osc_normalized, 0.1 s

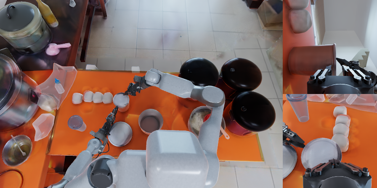R 496 187 149, -7 63 -77, 99 13 1, 0. L 398 231 144, 92 -39 -1, 1 0 100, 29. Camera 4 50 1290, 40 1 -92, 3 -100 0

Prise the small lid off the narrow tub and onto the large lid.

[0.000, 0.000, 0.000, 0.000, 0.000, 0.000, 1.00, 0.000, 0.000, 0.000, 0.000, 0.000, 0.000, 0.33]
